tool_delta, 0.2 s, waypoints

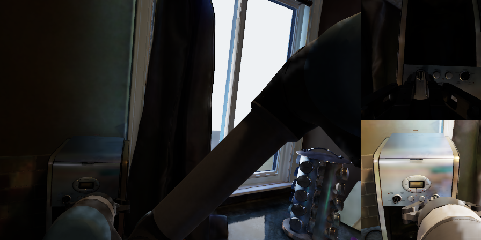R -164 261 526, -19 28 94, -98 3 -21, 13. Camera 510, 1 9 100, 100 -9 0

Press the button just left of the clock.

R499510489501502547487
